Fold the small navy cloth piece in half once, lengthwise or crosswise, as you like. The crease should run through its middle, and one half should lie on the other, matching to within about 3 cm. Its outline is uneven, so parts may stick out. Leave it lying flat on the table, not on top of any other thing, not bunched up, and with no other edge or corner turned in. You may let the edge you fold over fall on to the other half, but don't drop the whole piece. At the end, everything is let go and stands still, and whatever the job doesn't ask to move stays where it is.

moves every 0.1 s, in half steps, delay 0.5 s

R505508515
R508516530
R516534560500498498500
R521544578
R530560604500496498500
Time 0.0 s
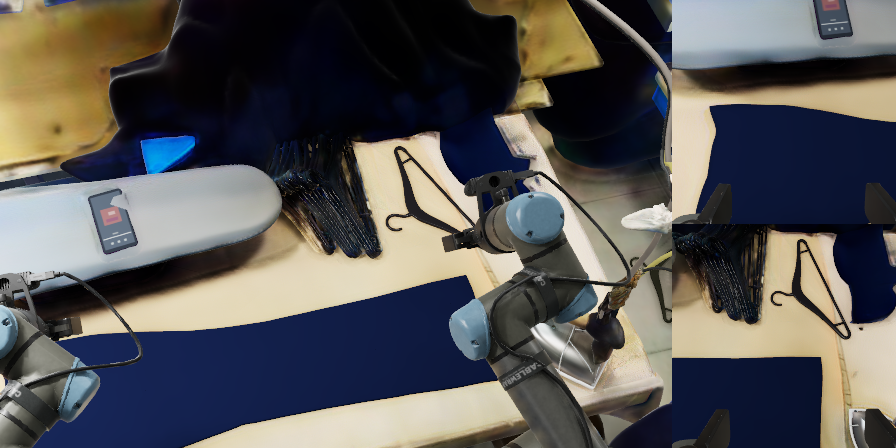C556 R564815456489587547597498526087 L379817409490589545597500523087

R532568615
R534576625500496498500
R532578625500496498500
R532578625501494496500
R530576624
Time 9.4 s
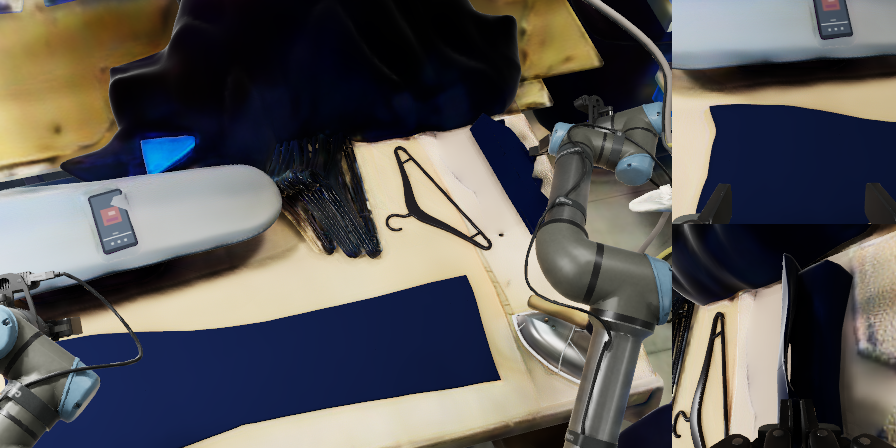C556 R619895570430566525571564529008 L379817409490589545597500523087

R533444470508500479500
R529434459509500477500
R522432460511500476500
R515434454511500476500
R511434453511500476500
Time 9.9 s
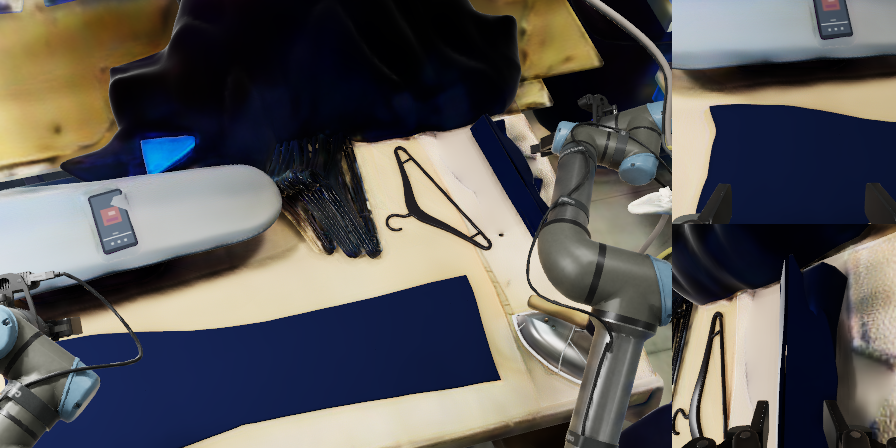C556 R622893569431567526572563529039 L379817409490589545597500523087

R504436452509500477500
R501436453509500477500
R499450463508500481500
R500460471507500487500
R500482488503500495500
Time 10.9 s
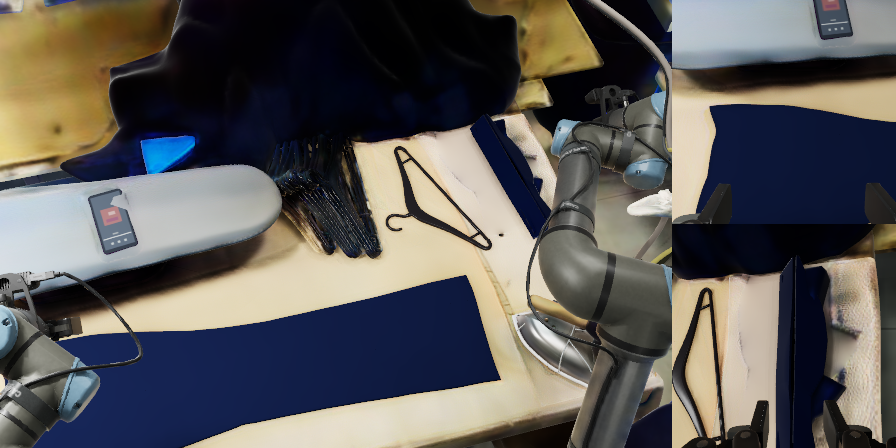C556 R628869551456582536588532535039 L379817409490589545597500523087

hold
hold
hold
hold
hold
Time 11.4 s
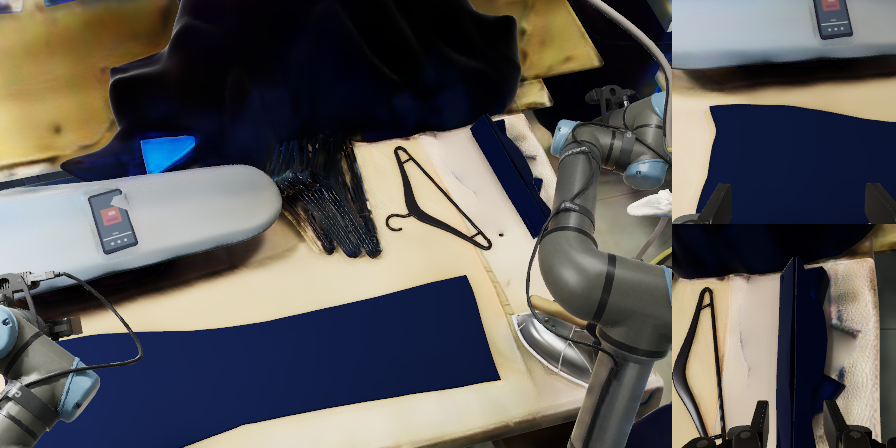C556 R628868551456582537588531535039 L379817409490589545597500523087

hold
hold
hold
hold
hold
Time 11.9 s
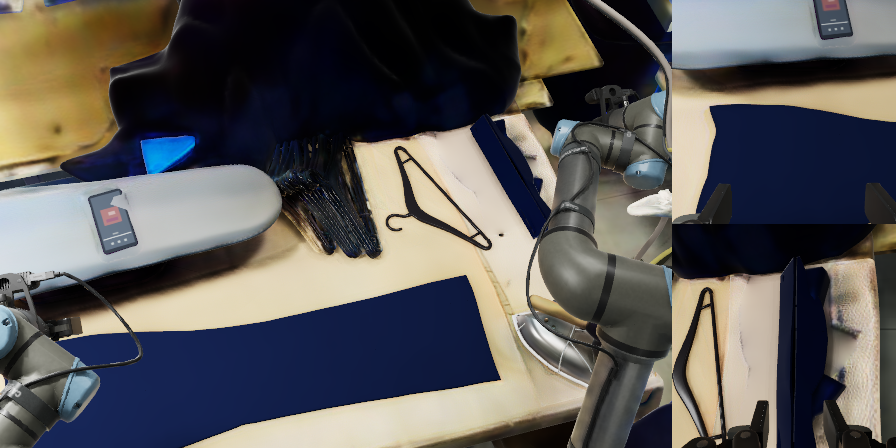C556 R628868551456582537588531535039 L379817409490589545597500523087

done
